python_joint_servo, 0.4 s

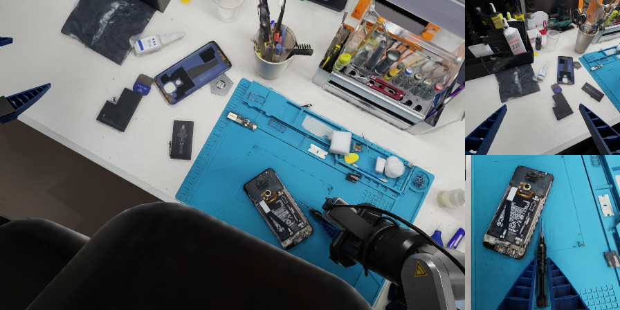R joints 2 -51 21 -111 114 -62 31, 243 -181 24, 9 50 -86, 98 -18 0, 15. L joints 30 24 53 -123 -86 -79 -37, 238 405 228, 74 -34 -59, -40 -92 3, 101. Camera 149 -13 888, 15 7 -99, 43 -90 0
right.servo_j([0.030, -0.887, 0.361, -1.941, 1.990, -1.074, 0.538])
right.gripper.move(0.015)
left.servo_j([0.530, 0.420, 0.927, -2.140, -1.508, -1.377, -0.650])
left.gripper.move(0.101)

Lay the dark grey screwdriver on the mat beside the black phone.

right.servo_j([0.065, -0.951, 0.297, -1.997, 1.925, -1.092, 0.533])
right.gripper.move(0.000)
